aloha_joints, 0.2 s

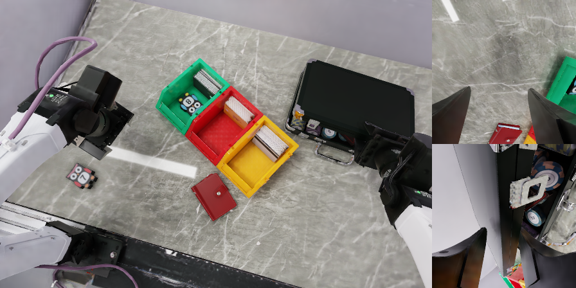R joints -4 95 52 -1 0 91, 444 -304 111, 74 -7 -67, -67 5 -74, 43. L joints -9 84 63 -60 -17 -78, 276 289 119, 19 27 -94, 94 -32 10, 73. Camera 143 -4 766, 26 7 -96, 27 -96 0
[-0.150, 1.469, 1.092, -1.047, -0.302, -1.367, 0.87, -0.077, 1.662, 0.911, -0.015, 0.005, 1.580, 0.50]

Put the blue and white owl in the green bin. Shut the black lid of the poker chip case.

[-0.060, 1.347, 0.980, -1.077, -0.304, -1.280, 0.94, -0.077, 1.690, 0.865, 0.059, 0.000, 1.587, 0.52]
